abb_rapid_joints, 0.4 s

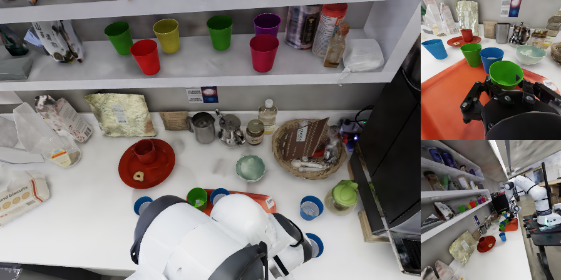R joints -23 37 -20 -138 110 106 11, 467 -176 52, 80 44 -41, 48 -88 0, 68. Camera 138 -199 1029, 56 12 -82, 7 -99 -11
MoveAbsJ [-22.7,36.8,-19.7,-137.8,109.8,106.0,11.2], vmax, fine, tool0;
g_MoveTo 67.6;

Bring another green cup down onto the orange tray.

MoveAbsJ [-22.8,36.8,-19.8,-137.7,109.3,106.0,11.6], vmax, fine, tool0;
g_MoveTo 81.5;
